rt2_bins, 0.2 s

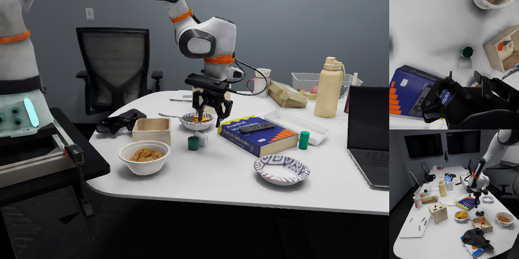R 532 -173 84, -7 12 -99, -41 90 14, 68. Camera -61 -921 449, 54 75 -38, 82 -58 0

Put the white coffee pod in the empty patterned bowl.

0 124 130 128 130 127 131 57
